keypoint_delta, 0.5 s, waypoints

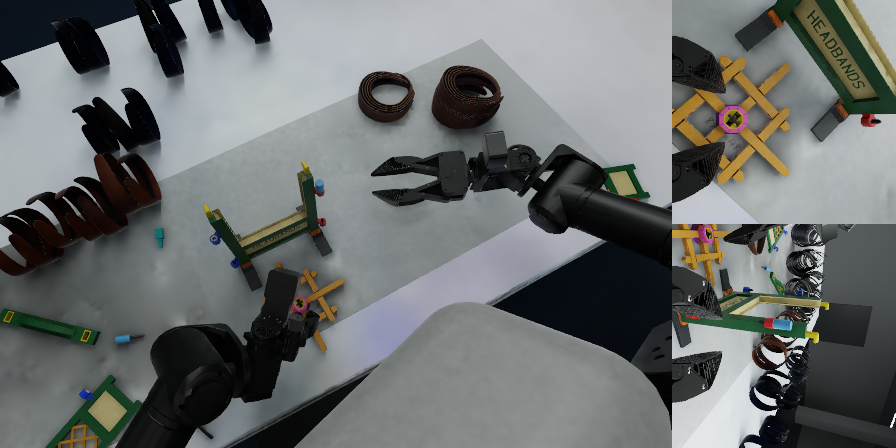R 79 683 363, -98 18 -1, -3 -14 99, 32. L -83 822 148, 12 87 48, 97 1 -26, 51. Camera 872, 0 93 38, 100 0 0

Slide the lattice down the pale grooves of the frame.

R500500500499500505500501496 L504527516506500497498501500
